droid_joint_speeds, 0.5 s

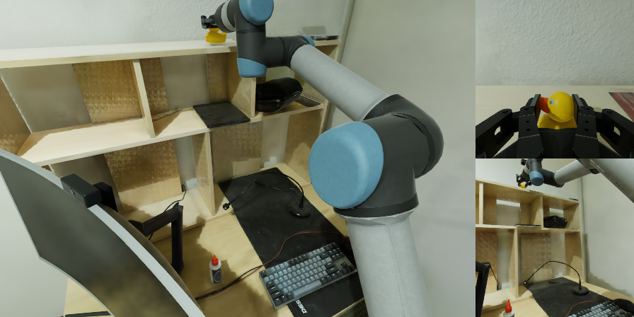R joints -184 -56 41 -155 -88 0, 883 86 825, 99 -3 -17, -3 -100 0, 39. Camera 76 436 857, 74 -40 -54, -48 -88 0

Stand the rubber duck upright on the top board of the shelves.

[0.00, 0.00, 0.00, 0.00, 0.00, 0.00, 1.00]
